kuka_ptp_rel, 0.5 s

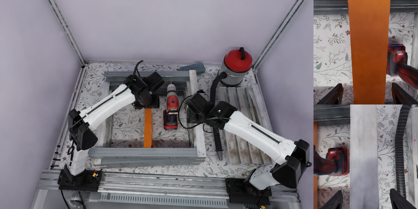R joints 50 94 84 -60 20 44, 279 -149 196, 49 4 -87, 5 -100 -2, 72. L joints -46 121 120 -76 -6 -49, 329 83 179, 25 -9 -97, 4 -99 10, 70. Camera -99 15 955, 49 3 -87, 5 -100 -1

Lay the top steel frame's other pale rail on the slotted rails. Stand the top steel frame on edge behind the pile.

R: PTP_REL {A1 -0.02, A2 0.53, A3 -0.39, A4 0.49, A5 0.15, A6 -0.02}
R: GRIP(8.7)
L: PTP_REL {A1 0.01, A2 0.00, A3 0.00, A4 0.04, A5 0.06, A6 0.02}
L: GRIP(10.0)
